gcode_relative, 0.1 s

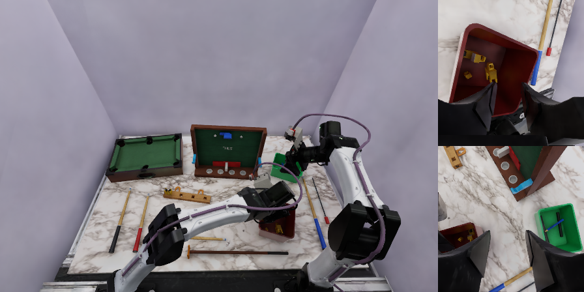R 383 -278 223, 43 66 -62, 84 -55 0, 57. L 230 -243 119, 44 -47 -77, 7 -83 55, 37. Camera -96 -5 840, 68 -2 -73, -2 -100 1

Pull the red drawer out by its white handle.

T1 G91 G1 X0.0 Y0.0 Z0.0 A0.0 B0.0 C0.0 S58.4
T2 G91 G1 X5.6 Y2.7 Z13.6 A0.4 B-2.2 C-0.1 S37.6
